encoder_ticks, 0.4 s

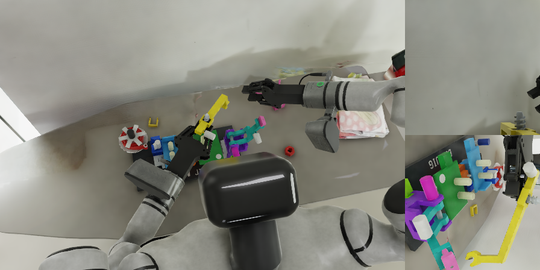R joints 46 31 -163 -118 -119 17 105, 378 -120 204, 52 69 -50, 16 49 85, 26. L joints 2 -94 155 114 102 -29 -120, 326 4 171, 77 -64 0, -64 -77 0, 22. Camera -61 85 870, 47 -9 -88, -20 -98 0
2573,2406,190,707,698,2242,3243,26,2076,975,3813,3343,3207,1722,682,22

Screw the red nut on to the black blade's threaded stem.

2599,2464,270,753,701,2011,3222,26,2076,975,3813,3343,3207,1722,682,0
